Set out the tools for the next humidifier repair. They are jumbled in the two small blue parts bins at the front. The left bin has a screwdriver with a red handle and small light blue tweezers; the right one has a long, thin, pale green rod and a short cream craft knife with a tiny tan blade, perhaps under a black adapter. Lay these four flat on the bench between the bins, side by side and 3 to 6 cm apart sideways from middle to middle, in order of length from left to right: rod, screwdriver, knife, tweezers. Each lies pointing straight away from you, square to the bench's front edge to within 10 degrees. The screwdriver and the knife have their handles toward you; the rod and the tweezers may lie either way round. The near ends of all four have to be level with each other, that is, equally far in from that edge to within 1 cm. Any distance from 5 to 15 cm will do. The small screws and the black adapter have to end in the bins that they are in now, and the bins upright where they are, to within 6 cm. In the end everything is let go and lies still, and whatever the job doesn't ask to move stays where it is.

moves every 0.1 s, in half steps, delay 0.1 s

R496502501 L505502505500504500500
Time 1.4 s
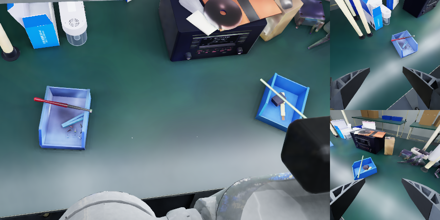C566 R664666334451559564579498562089e662598228 L411665296521584551592501461090e444617201

R489504502 L509506508500510500500
R464516506500498500460 L532518526500530500460
R446526509500496500460 L554528543500548500460e450452534
R421536511494494497460 L573538561495562503460e429432563
R406540517491492494469 L583554562486570510471
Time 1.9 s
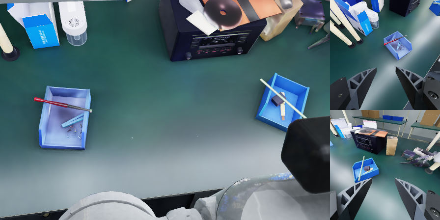C566 R654671337452561563578498562044e663598230 L422671305535584542575502433043e437608212

R396542517479490482482 L588554569480574521484
R400546514464492470493 L585548573478576535495
R394538517458488463500 L585546573480576545500
R393538519452488458500 L580548566481578554500
R393536521450486457500 L575550551485574552500
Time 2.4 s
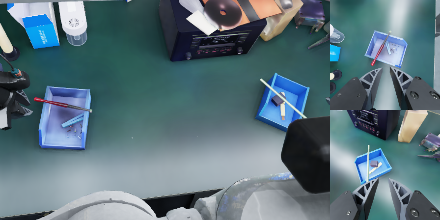C566 R631684340472589535575498566025e666594251 L443683325521597507518503402028e426581248

R395536519450486457500 L574548541491566543500
R420530517460488461500 L547532524496540526500
R441524515469488468500 L528518513498522512500
R470516509483494481500 L508508503499508506500
R493506507496496489500 L504502501
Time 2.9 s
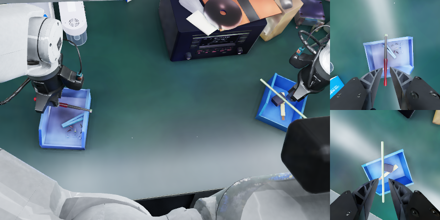C566 R613690343497600502570501571025e660587291 L454690331501600500485500401028e434570276

hold
Re492488509
Re495488507
R504500503
hold
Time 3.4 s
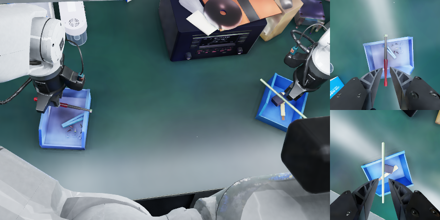C566 R612691343500600501570500572025e657584296 L454690331500600500485500401028e435570277

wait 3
R500504500
R498506500
R498518498
R496530497e479484527
R498530498e475478530
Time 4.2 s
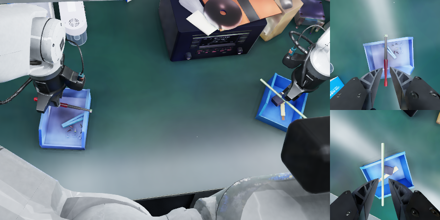C566 R611695343499600501570500571025e656584297 L454690331500600500484500401028e435570277

R506524499
R504514499
R502508498
R500504500498500500475e485480516
R500504498498500500475e481476517
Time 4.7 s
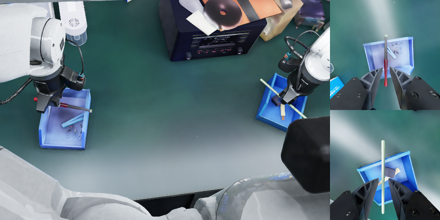C566 R611698343500600501570500572018e653582301 L454690331500600500484500401028e435570277

R504500501500500498490
R502500498500500500495
R500500498500500500495
R500500500500500500495
hold
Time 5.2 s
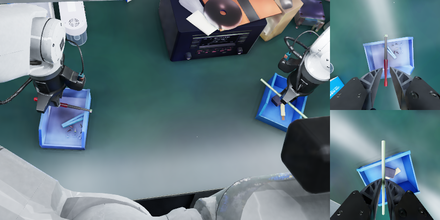C566 R612698344500600500570500572007e650578304 L454690331500600500484500401028e435570277

R498490498 L500504500
R496482499 L500508500
R474480496500482500495 L500518502500502500500
R455480492500464500495e465460529 L500528502
R415488484500436500495e430452555 L498528498
R394496480500414498495 L498524498
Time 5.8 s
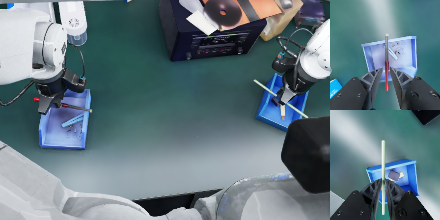C566 R602694343500600501548499588007e643574308 L454695331500600500484500401028e436572279

R377500474498404500495 L500514500
R372500475500402498495 L500508500
R370500475500400498495 L500504500500500500472
R369500472498400498495 L500502500500500500472
R370500476500402498495 L500500500500500500487
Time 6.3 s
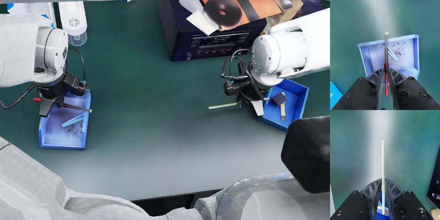C566 R569694336500600500461500592007e614567321 L454697331500600500483500401010e436573280

R369500480502402500495 L500500500500500500491
R372506479502402500495e379506506 L500500500500500500491
R370510478500402498495e383518499 L500500500500500500491e507490507
R372530479500406498495 Le507490507
R373546483502410500495
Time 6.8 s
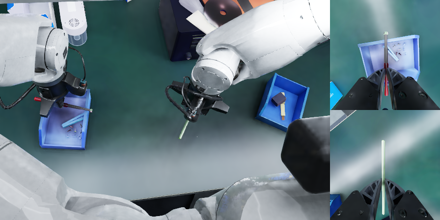C566 R535697330500600500403500525007e584569324 L454697332500600500483500401010e436573280

R406558482502432500495
R433560489502452500495
R468546495500476498495
R488530500500494500495e501542506
R497514504e514526511
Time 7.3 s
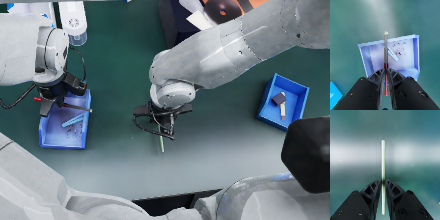C566 R521708327500600500401500486007e567579321 L454697331500600500483500401010e437572281

R498504500
R497500504
hold
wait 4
R500504500
R498506498
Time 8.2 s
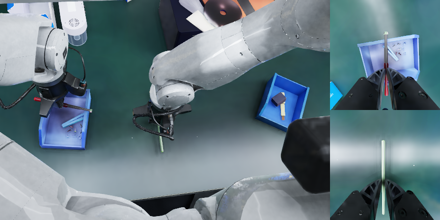C566 R520710328500600500401500487007e569582322 L454697331500600500483500401010e437572281

R500508498
R500510498
R498508498e511518506
R498506498e513518506
R498506500
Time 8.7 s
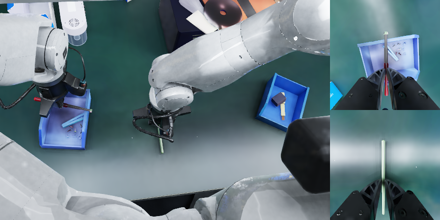C566 R520712327500600500401500486007e570585323 L454697331500600500483500401010e437572281

R500508502
R500508500
R500500500
hold
R500498500
R500496498
R500498498
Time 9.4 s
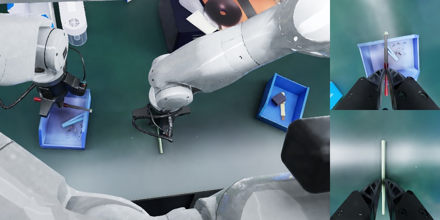C566 R520712327500600500401500487007e570586323 L454697331500600500483500401010e437572281

hold
hold
hold
R500500498500500500519
R500500498500500500519
R500498498500500500512
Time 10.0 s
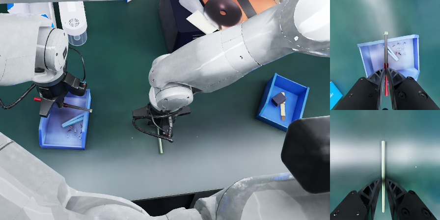C566 R520712327500600500401500486017e570585323 L454697331500600500483500401010e437572281

hold
R500484500 L500490500
R500468500e519486507 L502480500
R513442506500498500500e537460510 L525476498500482500491
R525422506 L545478495500464500491
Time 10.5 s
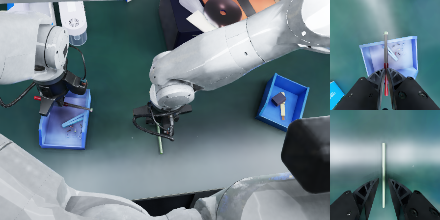C566 R521707327500600500401500486024e574582324 L455695331499600500486500401010e437572280

R566428517498492500526 L590486493502442498491
R600444523494488499526 L621494492502422498491
R629472531494488497514 L641502479499418496491
R636492533496488499500 L644506477499416496491
R643500530494488497500 L646508474497414495491e527568545
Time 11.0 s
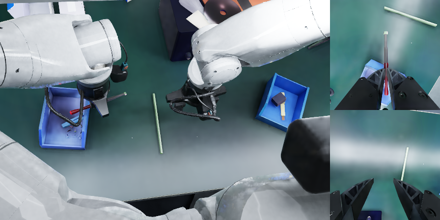C566 R546694333500600496403499475049e595567324 L483692330499600502554502416010e438578284

R641500529494488497500 L653506471494402497491e562526577
R639500531496488497500e606496485 L672512466494384501491e600506606
R641500529494488497500e607502479 L688520456489366504491e632508621
R635500528494490499500 L681546445484358512491e658520625
R638500533496490497500 L671570433477356514491e686522624
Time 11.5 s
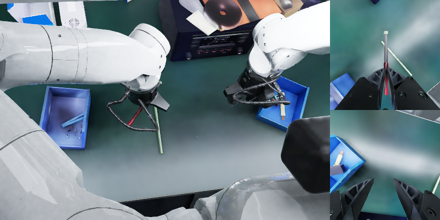C566 R582694341503600491408500461049e618565320 L514694332510599508591494460010e451584296

R636500533496488497500 L627582430477384516491e674524600
R635500532496490497500 L583584439481420517491e649522569
R607500528496494497500 L538556466490470513491e588516535
R580500521498496498500 L509524493
R543500511 L502508500
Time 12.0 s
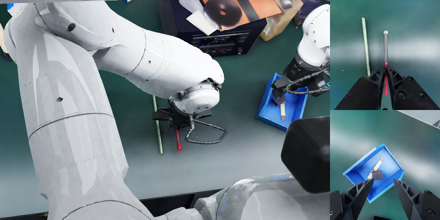C566 R611694348506599488412500452049e633566314 L532708323499600500599501513010e475588311

R519500505 L502502498
R504500501
Re491494503
Re491494503
hold
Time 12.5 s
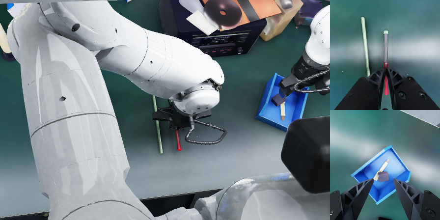C566 R613694348506599489412500452049e634566314 L532708323499600499599501513010e475588311

hold
hold
L498504500
L498506500
L496508499
L496506499
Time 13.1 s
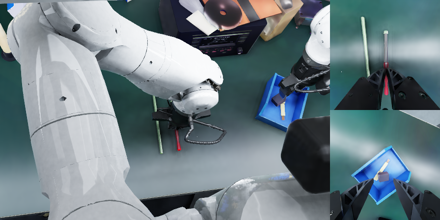C566 R613694348506599489412500452049e634565314 L532709323500600499599500513010e475588311

L496506497
L498508498
L498506500
L500506500
L500506498
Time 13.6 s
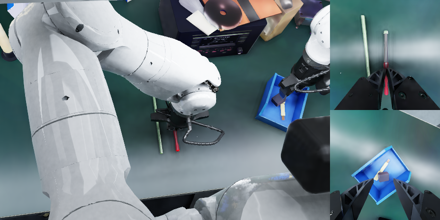C566 R613694348506599489412500452049e634565314 L531710323500600499599500513010e476588311

L500506498
L500506500
L500506500
L500504498
L500506498
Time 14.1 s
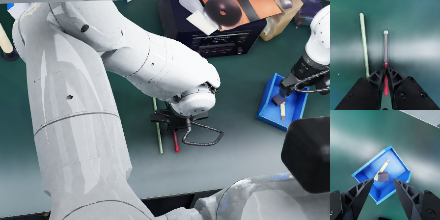C566 R613694348506599489412500452049e634565314 L531711323500600499599500513010e477588311

L500508500
L500506500
L500500500
hold
L500498500
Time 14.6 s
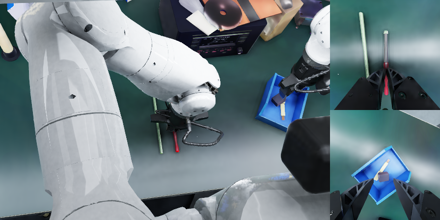C566 R613694348506599489412500452049e633566314 L531712323500600499599500513010e478588311

hold
R500504502498498500500 L500498500500500500515
R500508502496496497500 L500500500500500500515
R501524506491492494500 L500500500500500500511
R499540506487488492500 L500498500
R501546508491492492500e445530538 L500484500
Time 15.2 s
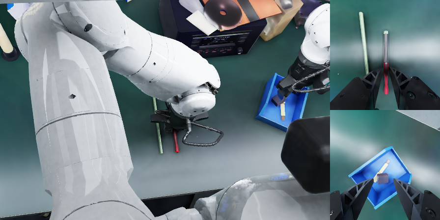C566 R613697348509598483414499448049e630568317 L531712323500600499599500513023e477587311

R499544506495496495500e451526528 L500468500
R506534503 L485440506500506500500e463466488
R504524501 L471418505500514500500e447452479
R502518502 L431426511502530498500
R500516502 L398442514502546498500
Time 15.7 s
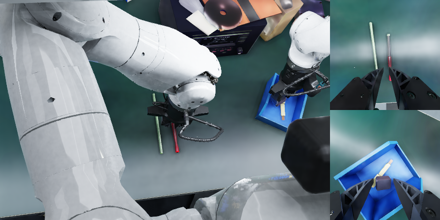C566 R613706348513597480416500446049e621575323 L525697322500600498600500498023e468579307

R500512502e483502507 L368468513502552500500
R500506502e481498507 L360486513504556501500
R504502503500498500460 L355496508502556500500
R501500504502500500460 L357496509500556500500e430478434
R503500505502500498463 L357496509502556500500e442478436
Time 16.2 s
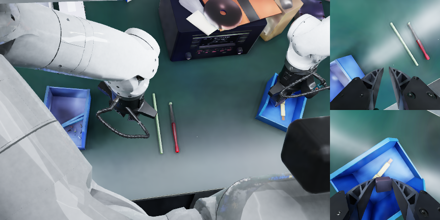C566 R612708349512597481416499446039e619576324 L490694324500600499583499445023e449568293

R502500500500500500463 L356496511502556502500
R502500500500500500463 L373496505500548502500
Re487496504 L388496506502542502500
Re485496504 L432498505502522502500
L471498503500506500500
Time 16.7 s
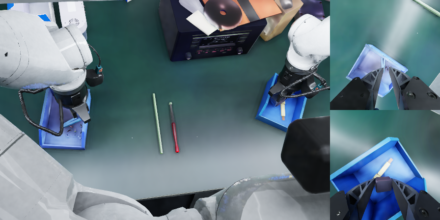C566 R613708349512597481416500446039e618575324 L463693325499600500555500416023e441564283

L491498503
L495498503
hold
hold
R500498500 L500506502500502500507
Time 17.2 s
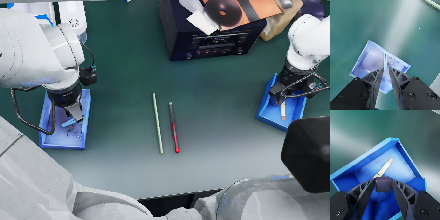C566 R613708349512597481416500446039e618575324 L462693326500600500554500416023e441564283

R500494500 L500510502500502500507
R500486498 L500532500500504502500
R499480496 L502552502500506502500
R493484491503494505490 L502564498
R490490486507488507490 L503566496
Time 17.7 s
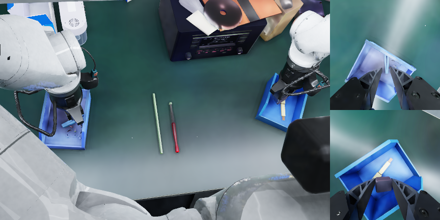C566 R612705349511598483417500444039e619572323 L462702327499600500552500414030e443569287

R483496471512478514490 L503552494
R472500463519468519490 L503536494
R474502459515474519490 L502520498
R480504464510480516490 L502512498
R491512480505488509490 L502506500
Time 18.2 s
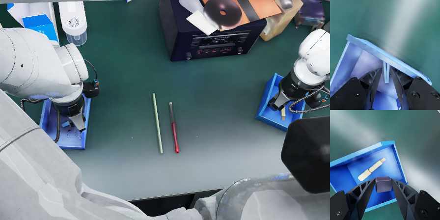C566 R606705343499600498432498426039e625567319 L462710326499600499551500414030e444575291

R498520488
R501522496 L502500502502500498470
R500520500 L502502502502500498470e513492510
R500512502 L500500500500500500485e514490512
R500506502 L498500500500502502488
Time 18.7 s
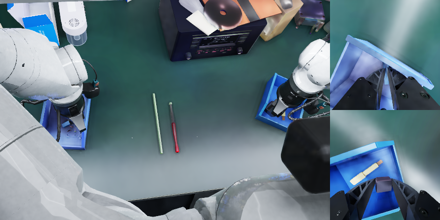C566 R605709342497600498433497426039e626570319 L462710326500600500552500414012e445574291

R500504498500500500514 L498500500500500500488
R500504498500500500510 L500500498500500500488
R500502498500500500507
hold
R500484500 Le513492510
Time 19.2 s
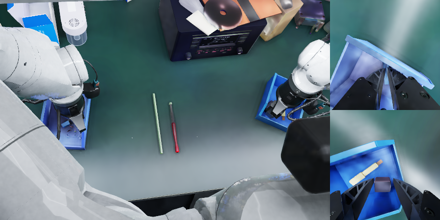C566 R605709342497600498433497426048e626568319 L462710326500600500551500414012e446574292

R500468500 Le514492512
R500444498
R503428496500502500500
R510440504500522500485
R515462507500542500485
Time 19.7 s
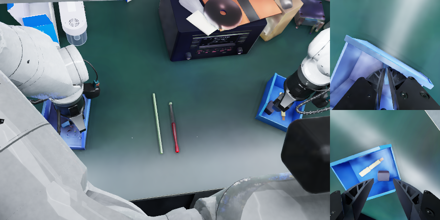C566 R606697342498600499431497428044e628561315 L462710326500600500551500414012e447573293

R528482515500566498493
R536496518500586498500
R535500522500586498500 Le513494510
R533500522500580498500 Le513494510
R522500514500554498500
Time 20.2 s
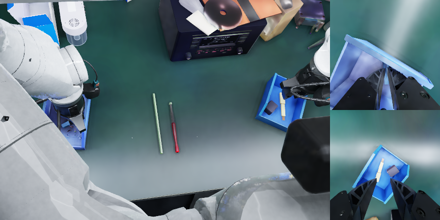C566 R615694347500600500400500496034e635560311 L462710326499600500551500414012e448572294

R513500508500530500500e515510494
R504500503500514500500e513508494
hold
hold
hold
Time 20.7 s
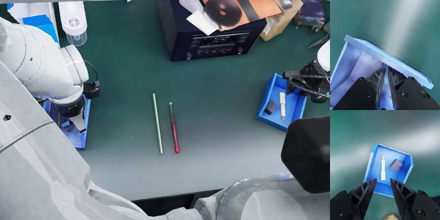C566 R617694348500600500400500509034e637562310 L462710326500600500551500414012e449572294

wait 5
R502506500 L500494500
R502510500 L500488500
R504530503 L500460500
R505548505 L500436498
R506558501 L499424504
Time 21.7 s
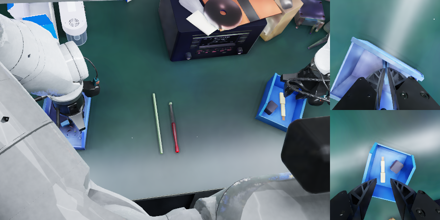C566 R617698348500600500400500510034e637565311 L462705326499600500551500414012e449568293

R501560504 L501426504
R502546502 L524450504500516500490
R502532502 L549474500500530500490
R499516504 L590490493500552498490e529490521
R499508504 L621496490500572498490e545496536
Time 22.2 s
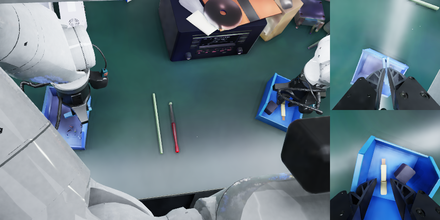C566 R617710347500600500401500510034e634574316 L469693326499600500536501407012e452558291

R499502506 L641502483498580500490
R501500504 L643504481498582500490
R501500504500498500467 L643504479498582500490
R501500504500498500467 L639502480498582502490
R499500504500500500482 L641502479498584502490e593514538
